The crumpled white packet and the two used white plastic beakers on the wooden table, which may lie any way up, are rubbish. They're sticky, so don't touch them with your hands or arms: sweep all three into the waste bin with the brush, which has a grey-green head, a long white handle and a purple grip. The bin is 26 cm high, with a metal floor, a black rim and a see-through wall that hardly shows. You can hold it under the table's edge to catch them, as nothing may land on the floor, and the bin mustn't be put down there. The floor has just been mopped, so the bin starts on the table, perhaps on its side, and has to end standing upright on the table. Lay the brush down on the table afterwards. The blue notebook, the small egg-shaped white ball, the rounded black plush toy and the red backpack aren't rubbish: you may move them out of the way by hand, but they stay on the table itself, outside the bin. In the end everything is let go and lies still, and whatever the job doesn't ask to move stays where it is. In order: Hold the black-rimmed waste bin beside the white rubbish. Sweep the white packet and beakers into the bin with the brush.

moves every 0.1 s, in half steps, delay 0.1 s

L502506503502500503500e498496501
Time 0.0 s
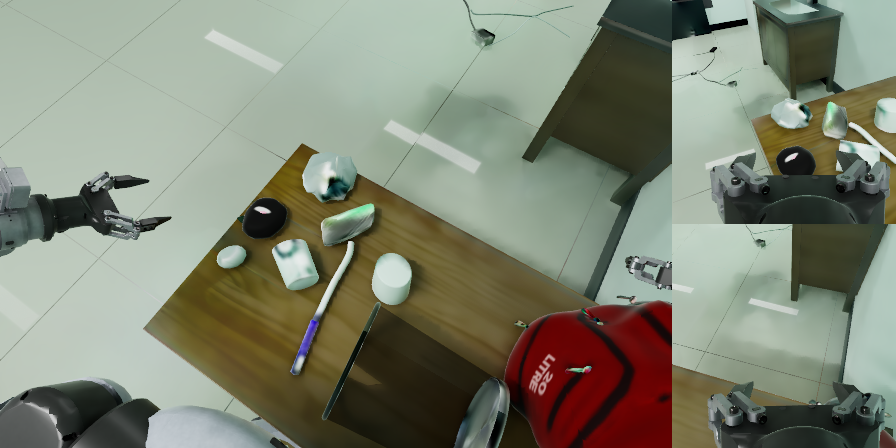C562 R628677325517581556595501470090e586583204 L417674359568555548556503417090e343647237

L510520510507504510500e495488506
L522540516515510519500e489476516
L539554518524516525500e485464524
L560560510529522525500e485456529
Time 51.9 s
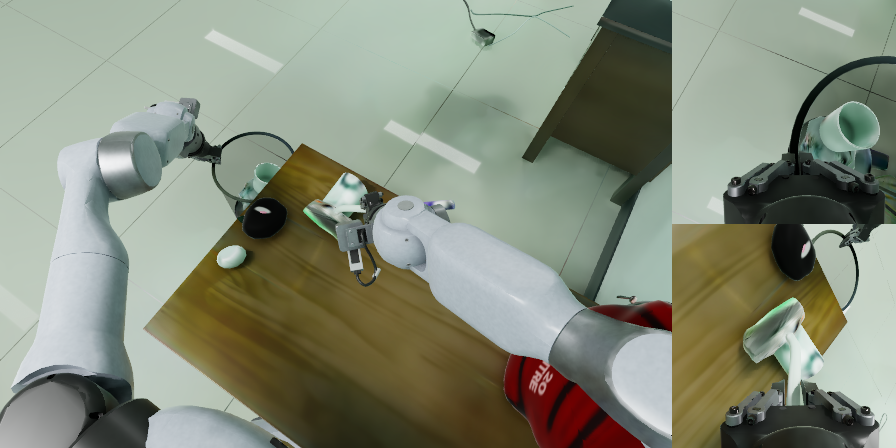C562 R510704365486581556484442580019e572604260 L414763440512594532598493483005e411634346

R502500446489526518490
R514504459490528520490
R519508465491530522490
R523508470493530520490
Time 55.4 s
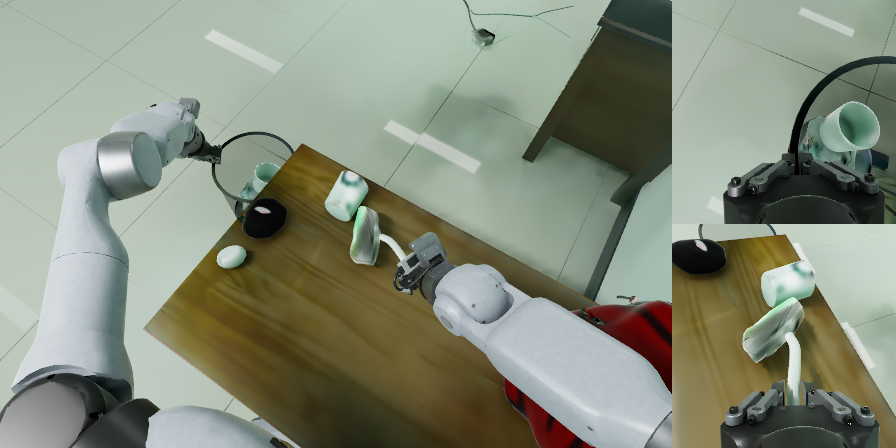C562 R531712344486581557586481547019e588606238 L414763440512594532598493483005e411634346

R517528502505532519490
R506528505507532522490
R497526512509532521490
R476532521510530523490
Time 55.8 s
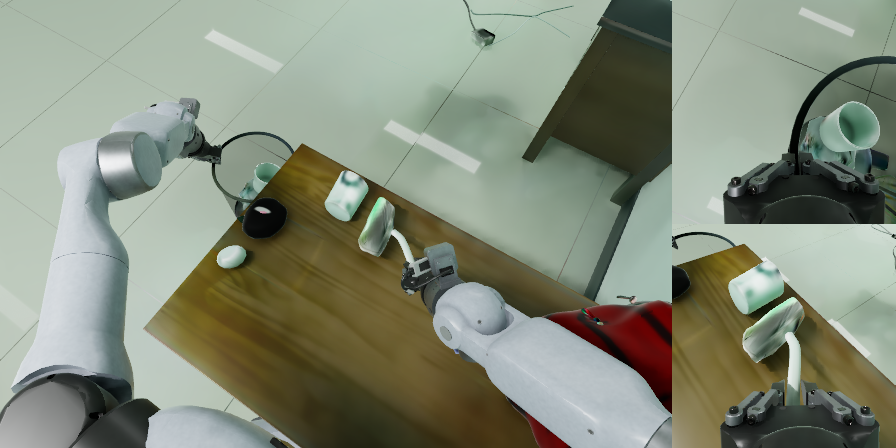C562 R533717346490576564597492524019e589614238 L414763440512594532598493483005e411634346

R459534531511528522490
R447532536511518517490e482552546
R445524540509510516490
R450518540506504511490
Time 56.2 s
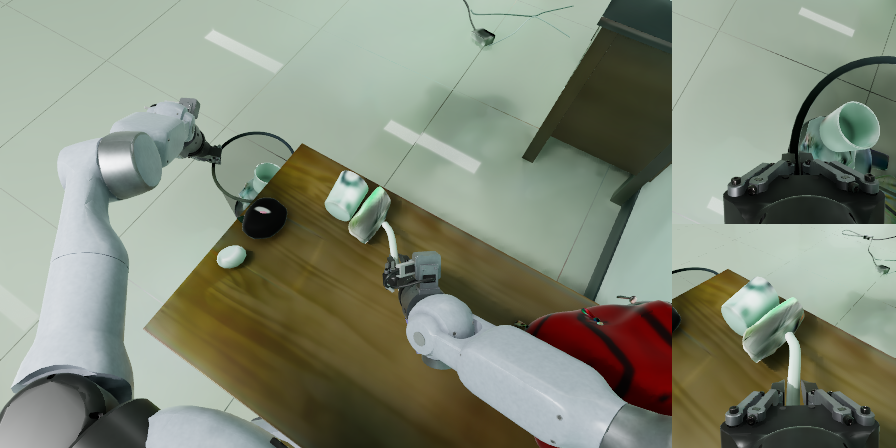C562 R523723353490569571599504510019e587624245 L414763440512594532598493483005e411634346

R455516540504500509490
R453510544506500508490
R451512542506498508490
R449512542506498508490
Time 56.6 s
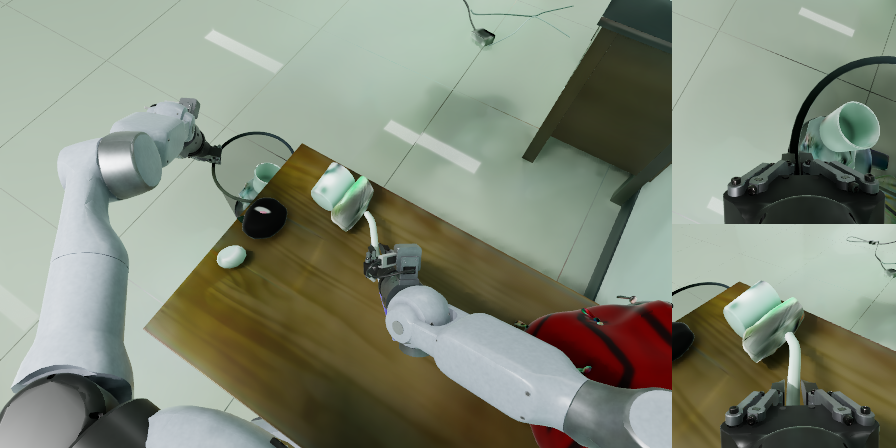C562 R513726360486566574599509511019e582630253 L414763440512594532598493483005e411634346

R454512542506498508490e469516541
R451512542506498508490e466512541
R456512541506496505490
R456512541505496506490
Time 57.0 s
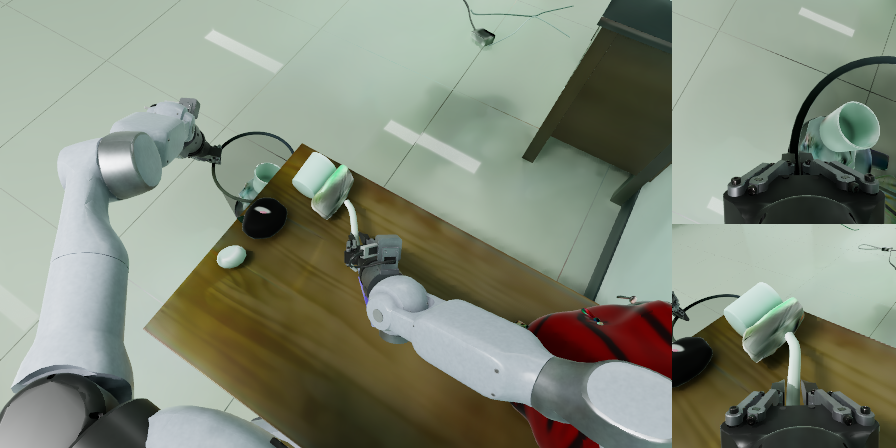C562 R503727369481562576598514514019e576634260 L414763440512594532598493483005e411634346

R453512541505496506490
R451508545505494506490
R451508545504492505490
R456508544504494505490
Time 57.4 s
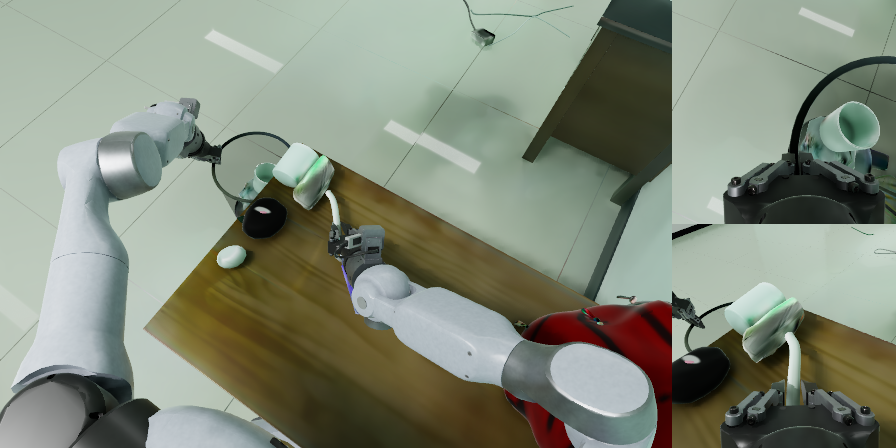C562 R493730377475559576597517518019e569639266 L414763440512594532598493483005e411634346

R456506544504494505490
R453508544504494505490e460514530
R453506544504494505490
R504508522504488509490
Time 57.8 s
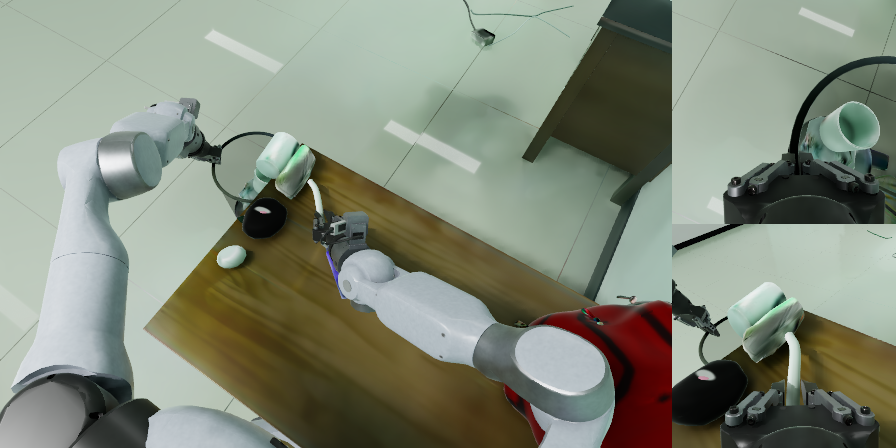C562 R482730385469556577595520524019e564642270 L414763440512594532598493483005e411634346

R555510503504484512490
R597512499504488509490
R562508498504494505490
R543512497504494505490
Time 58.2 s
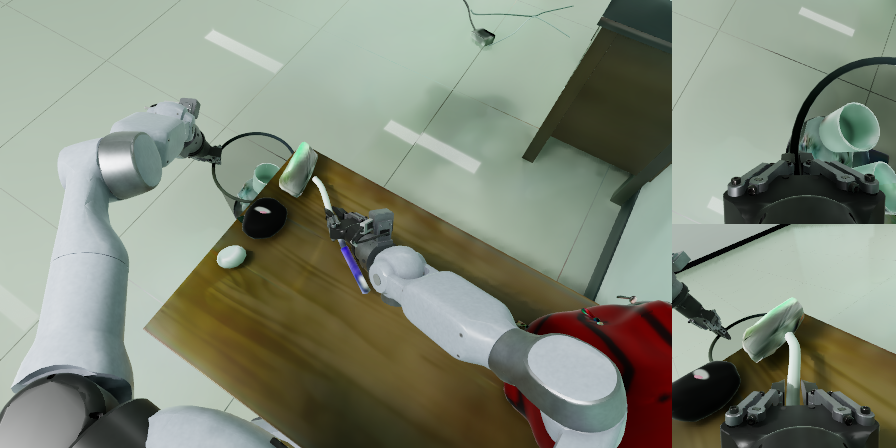C562 R494731385458551575591526533019e568643267 L414764440512594532598493483005e412634346

R538514494503488508490e512504489
R558520496502492506490e512502489
R553516500501496504490
R531506501502498503490
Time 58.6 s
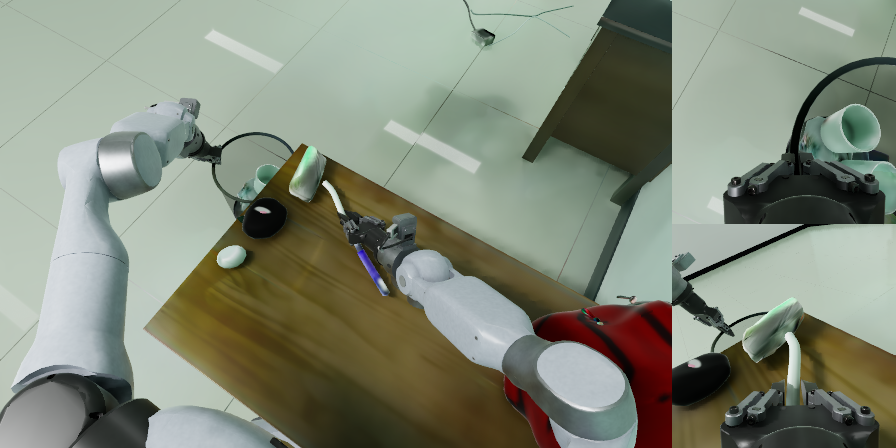C562 R499733384450547572586530541019e570644265 L414764440512594532598493483005e412634346

R522514499502500503490
R512520496501500504490
R509522496
R510518497501500504490e494504505
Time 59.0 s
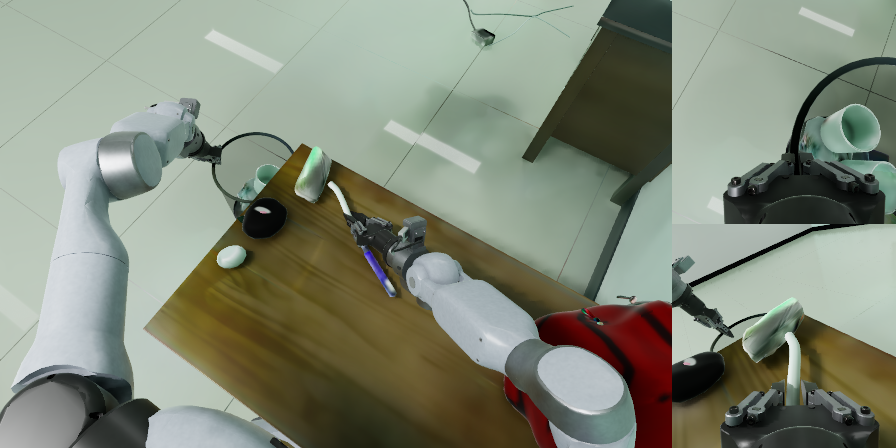C562 R502736384449546573586531541019e570646264 L414764440512594532598493483005e412634346

R508516497e492504506
R509520498
R503512500501500502490
R500510497
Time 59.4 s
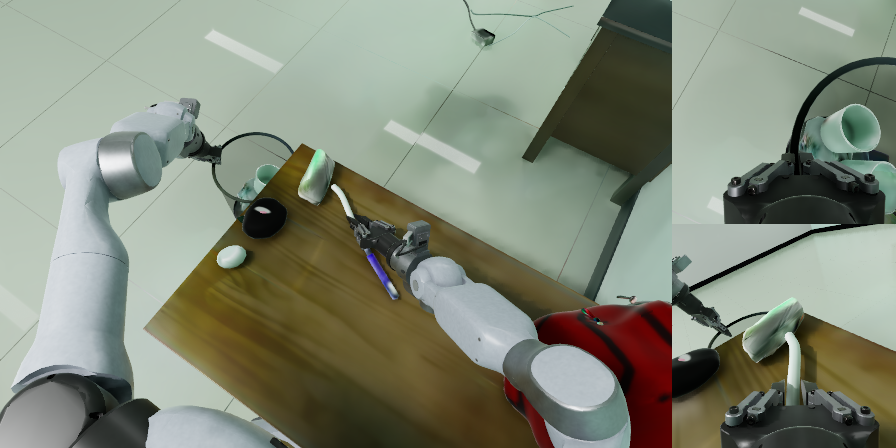C562 R503738384448544573585532541019e569647265 L414764440512594532598493483005e412634346

R500506497
R500504497
R500504497
R500504497
R499504498
R499504498
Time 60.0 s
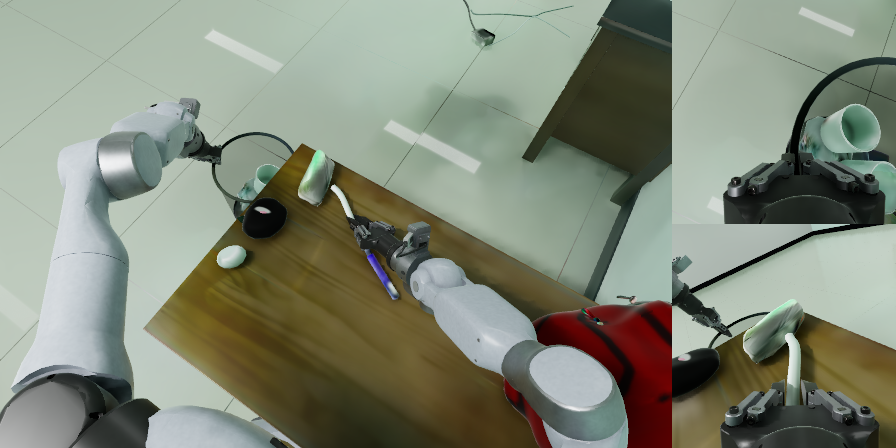C562 R503738384447544573585533542019e569648265 L414763440512594532598493483005e412634346

R500504497
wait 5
R500502500500500500522
R500502500500500500522
R500502500500500500519
R504494505500500500506
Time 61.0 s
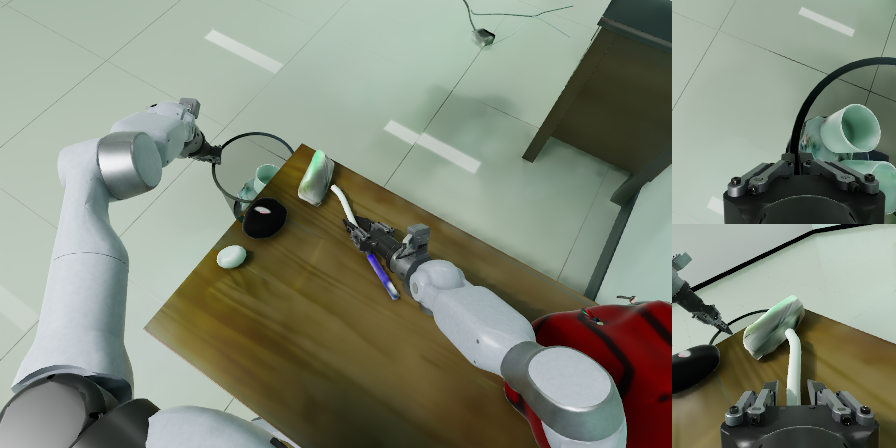C562 R503740383447544573585533541038e569648264 L414763440512594532598493483005e412634346

R502494506
R501492504
R500494503
R498496501
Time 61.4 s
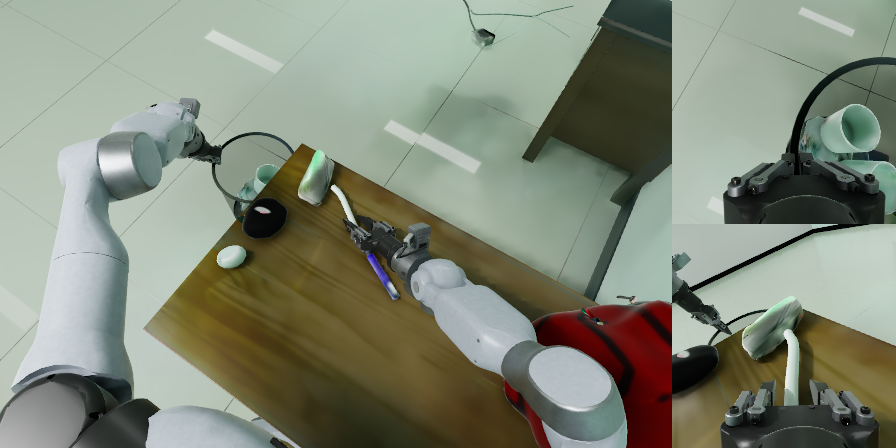C562 R503739383447544573585533541039e570646264 L414763440512594532598493483005e412634346

R500452500
R504404499
R540388500503500500532
R565406493503500500532
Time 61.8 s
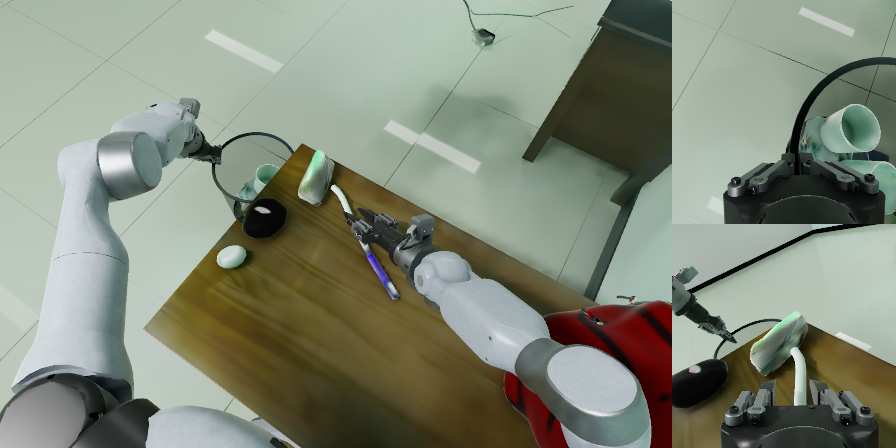C562 R506725383447544573585533542049e574639261 L414763440512594532598493483005e412634346

R588426486500500500522
R590428487500500500506
R596430490
R594432489
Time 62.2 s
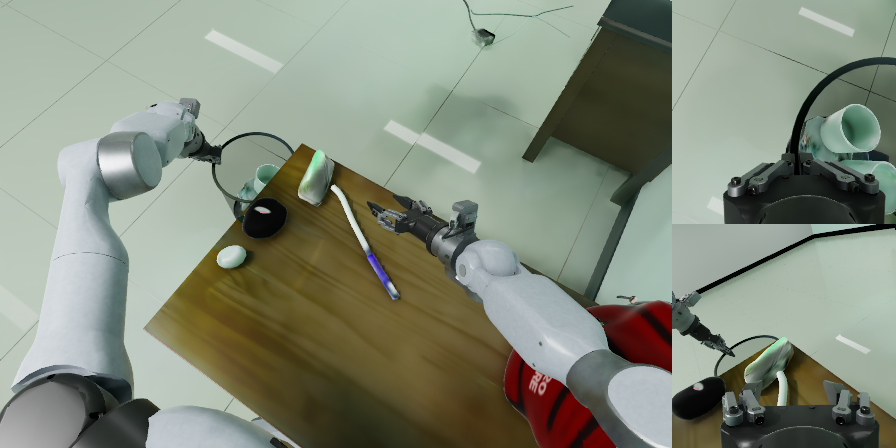C562 R523710381447544573585533542070e581629254 L414763440512594532598493483005e412634346

R558460494
R524488499
R500504497
R499504496
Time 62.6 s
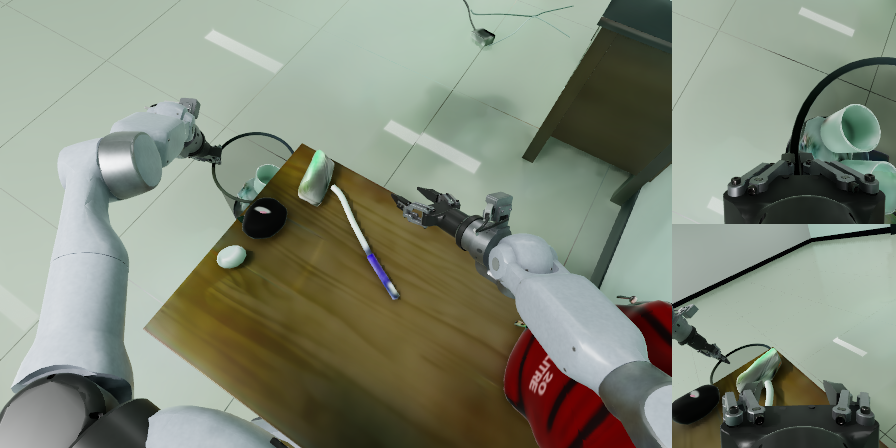C562 R531705380447543573585532542070e584625250 L414763440512594532598493483005e411634346

R500504497
R500504497
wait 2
L490492503501502502495e494494499
L468470511503508508495e483478498
L442448519507516512495e468464497
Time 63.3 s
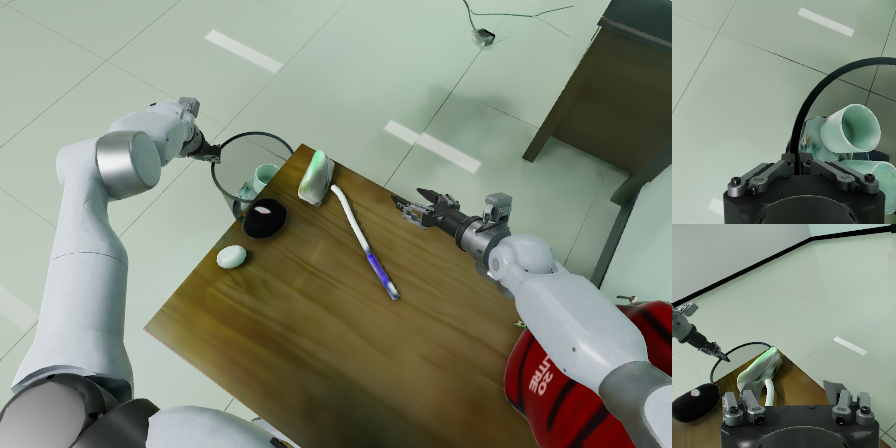C562 R531705380447543573585533542070e584625250 L412761441511594532598496480005e409632346

L430438520508518514495e460456493
L440444513507516512495e461460492
L464464505503510508495e475472494
L490488500e490490497
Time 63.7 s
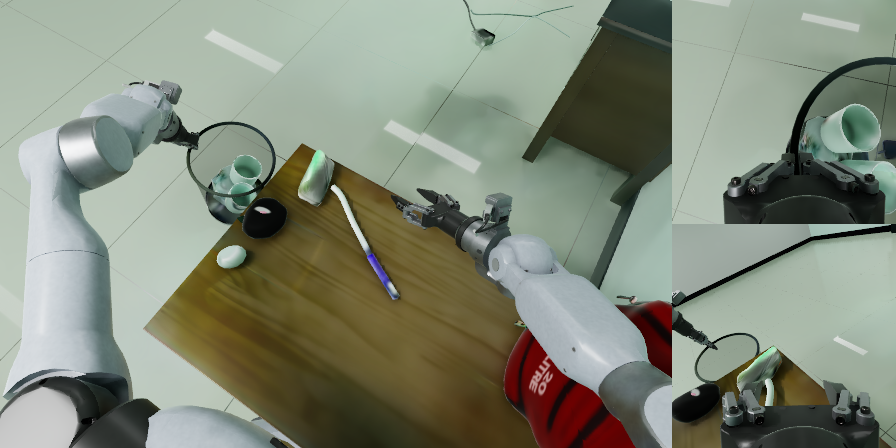C562 R531705380447544573585533542070e584625250 L399750444506593536595506470005e404626345

hold
L502502499
L500504497
L498504497
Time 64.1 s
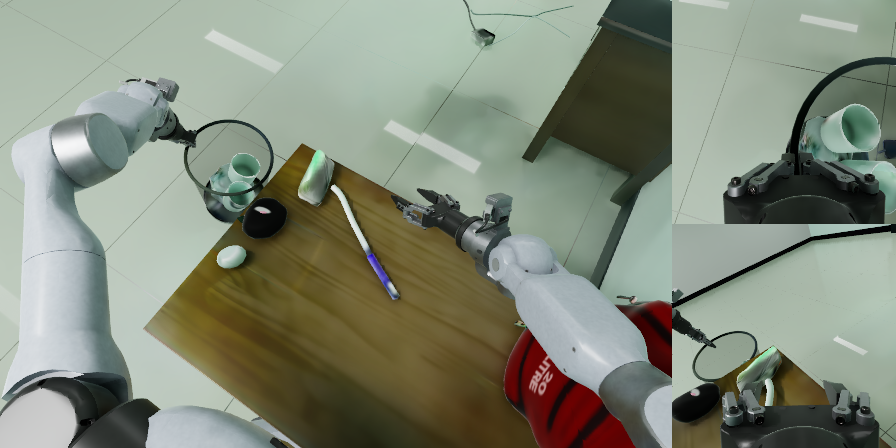C562 R531705380447544573585533542070e584625250 L399750444507593536595505469005e403625345

L499504498
hold
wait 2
L505488504500502500495e500492500
L511462512502508499495e496476498
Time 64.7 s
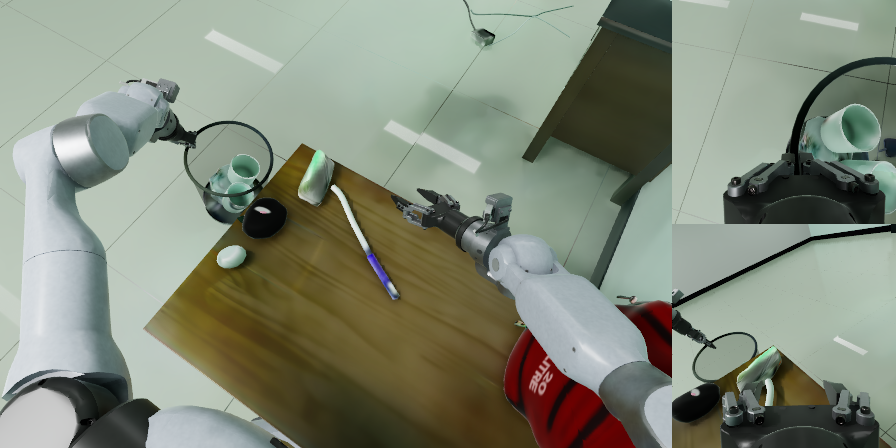C562 R531705380447544573585533542070e584625250 L399750444506593536595506468005e403623345

L523422523504516495495e494456495
L529386528504520492495e488438491
L524358525504524492495e485424487
L515338513502526493495e479414479
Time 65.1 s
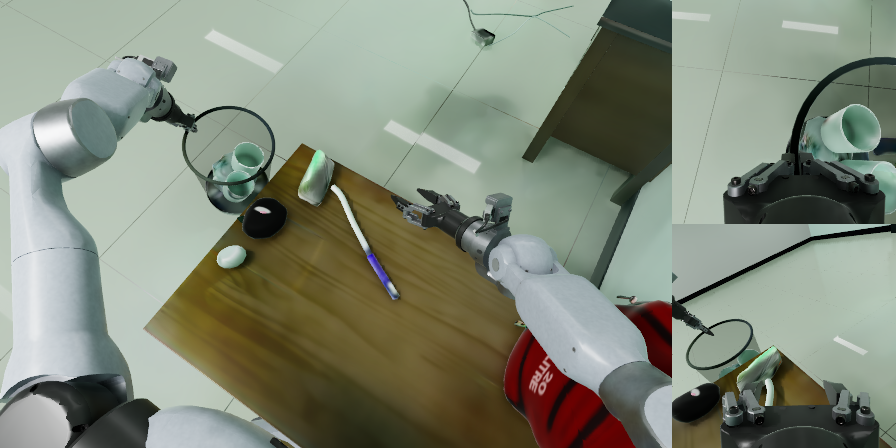C562 R531705380447544573585533542070e584625250 L405729448516592535589502454005e400613343

L500326497501526494495e470408470
L485322481498524494496e464410462
L471326462495520494496e458414454
L459338446494516495496e456420448
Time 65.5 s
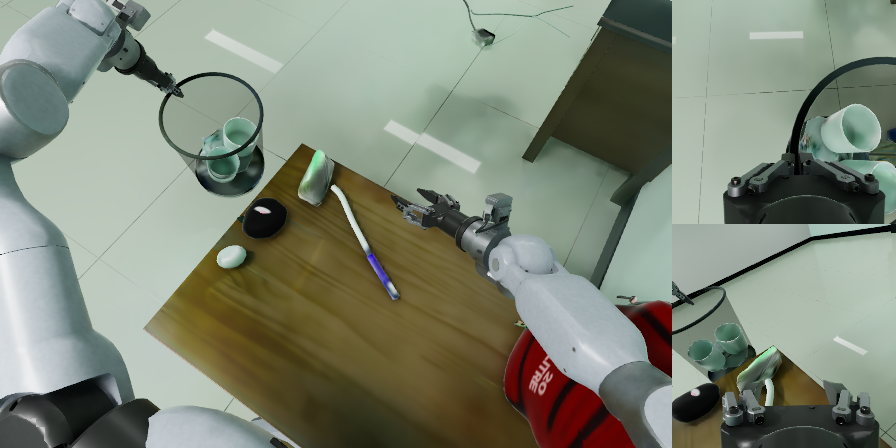C562 R531705380447544573585533542070e584625250 L403695444525592529579498438005e394596336

L450354435492512496496e453430445
L447374427489508496496e456442446
L450396428489506496495e458456449
L456418436491504494496e463466455
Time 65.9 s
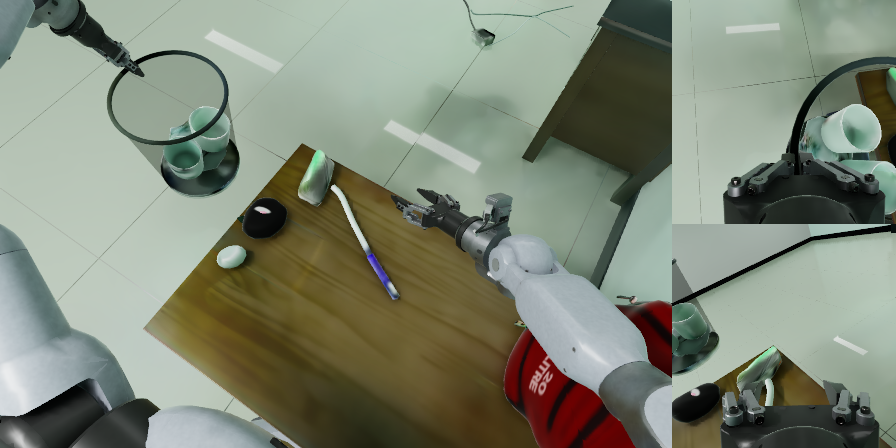C562 R531705380447544573585533542070e584625250 L392669429528594520574492433005e386584326

L470442450494500495496e472476466
L484468469e483484478
L495488486e493494490
L502498493
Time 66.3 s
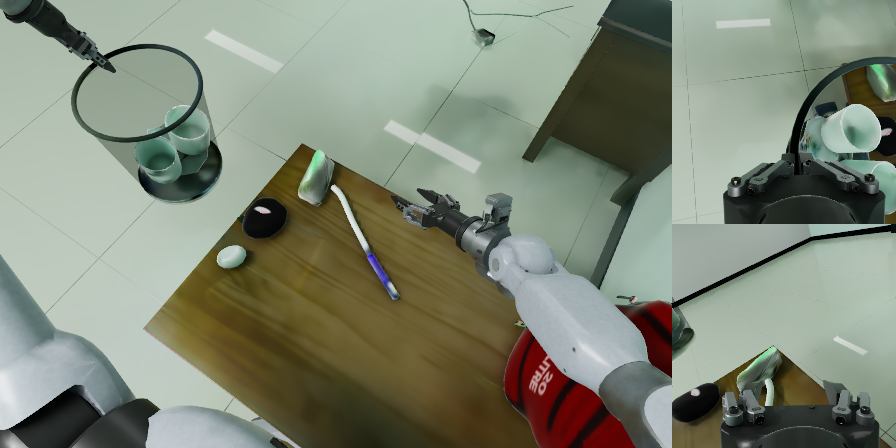C562 R531705380447544573585533542070e584625250 L388661423530594518573489433005e382580321

L504500495
L504502495
L503502498
hold
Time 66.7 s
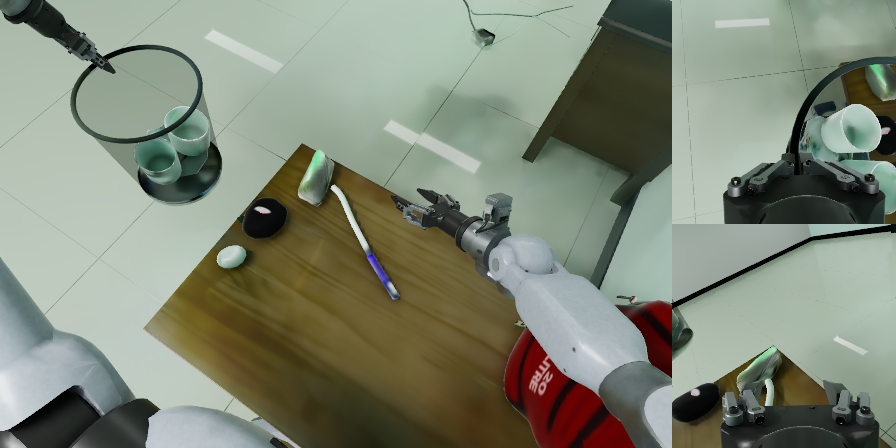C562 R531705380447544573585533542070e584625250 L388661422530594517573489433005e381580321

hold
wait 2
L510498500499502498496e504498502
L536494501500506497496e510490500
L570488500505510496496e521476494
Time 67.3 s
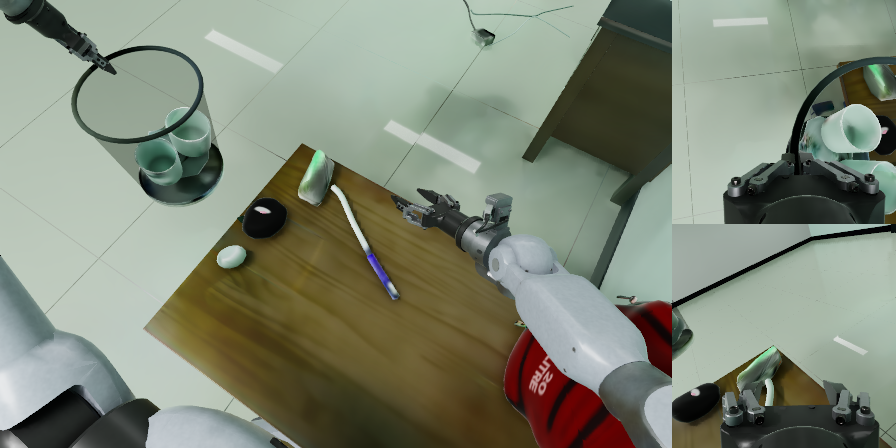C562 R531705380447544573585533542070e584625250 L390661422531594516573487432005e383579321

L605486496506514495496e529460488
L631486483505516494496e535454483
L645490470504516492496e543448477
L660492453503516490496e551440471
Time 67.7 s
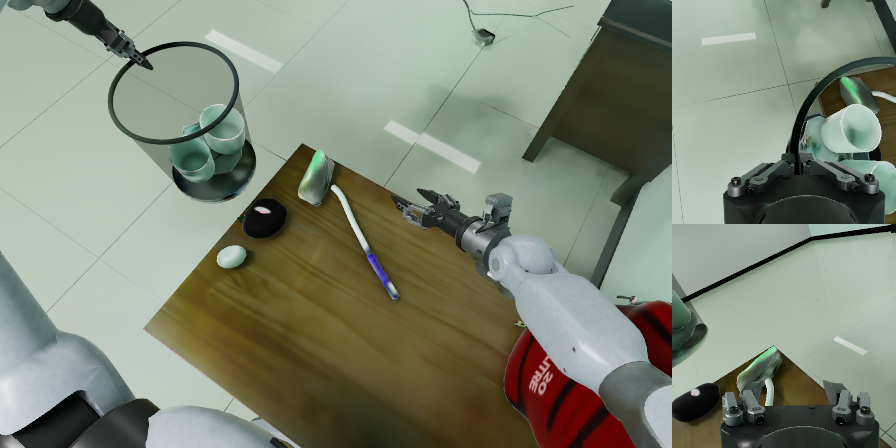C562 R531705380447544573585533542070e584625250 L415658421538591518565488425005e390571318

L660498436503512490496e555436463
L652510419501508494496e557436456
L637520403496504495496e560438450
L620530391495500496496e563440444
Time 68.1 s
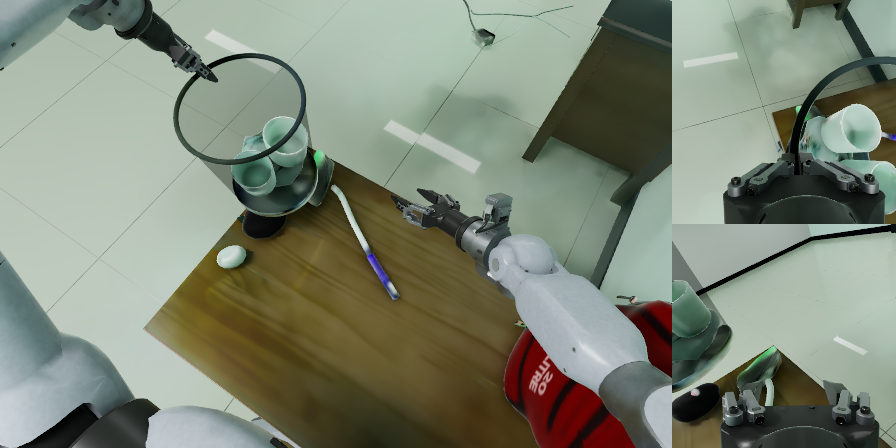C562 R531705380447544573585533542070e584625250 L447658407544588517561485422005e402559310

L596538385494492499496e564444439
L568548381495488504496e563448434
L542554380492484506496e559456435
L516558382492480509496e556464435
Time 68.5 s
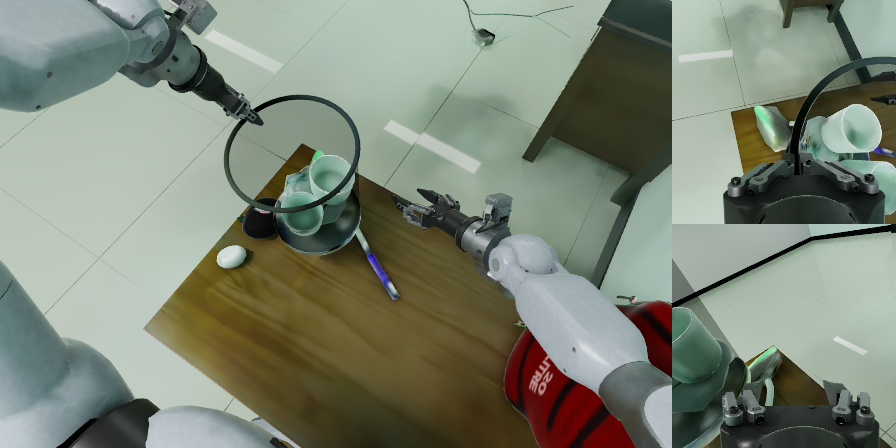C562 R531705380447544573585533542070e584625250 L463665385542589518567483428005e415548298

L496556390493478510496e550470437
L479552400493476510496e545476440
L471548412493478510496e540482450
L467540430496480511496e531488459
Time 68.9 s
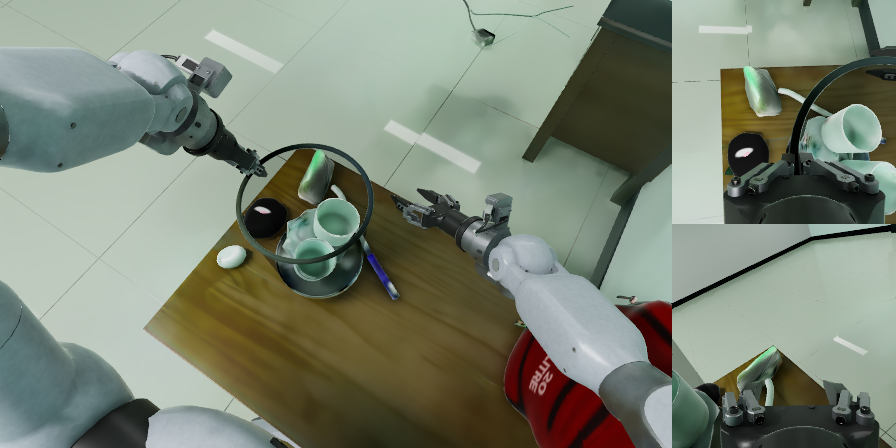C562 R531705380447544573585533542070e584625250 L461675366532592520579485441005e424543287

L470530447499486508496e523492467
L480516467499492506496e513494480
L488506487e504498492
L494500499
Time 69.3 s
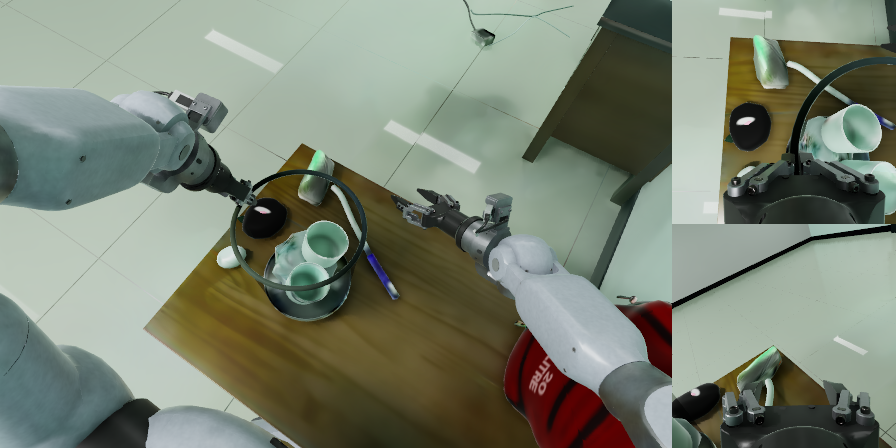C562 R531705380447544573585533542070e584625250 L458679358526594521584488447005e428542282

hold
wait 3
L498510501
L500518500
L499520498e447506526
